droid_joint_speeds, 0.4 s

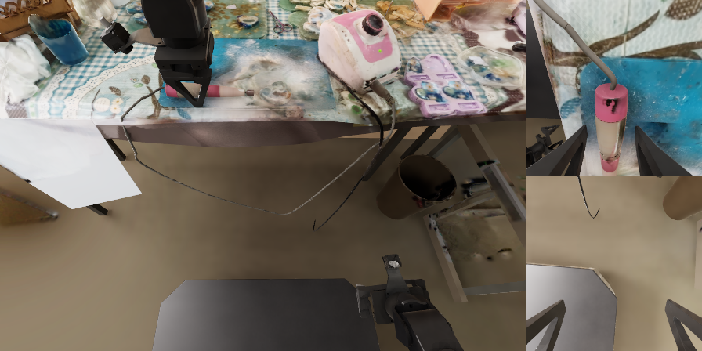R joints 38 10 -2 -106 -1 1 40, 267 -273 -334, 47 -8 -88, 9 -99 14, 99. L joints 103 -32 -114 95 -90 27 70, 544 126 15, 1 0 -100, 100 4 1, 48. Torso joints 200. Base. Camera 218 24 288, 50 -2 -86, -1 -100 2

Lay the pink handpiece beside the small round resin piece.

[0.00, 0.00, 0.00, 0.00, 0.00, 0.00, 0.00, 0.00, 0.22, 0.00, 0.03, 0.00, 0.36, 0.14, 0.24, 0.50, 0.000, 0.000, 0.000, 0.000]
